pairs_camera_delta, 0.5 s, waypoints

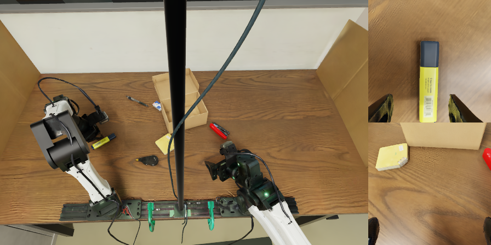R 128 141 864, -51 -29 81, 84 -37 39, 91. L -378 47 967, 30 33 90, 60 67 -44, 48. Camera 907, 1 -55 -83

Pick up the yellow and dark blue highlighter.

R: position x=+0 y=+0 z=+0 | L: position x=+5 y=+0 z=+2 rotation rx=+0.6 ry=+1.7 rz=-1.1 grip=-1
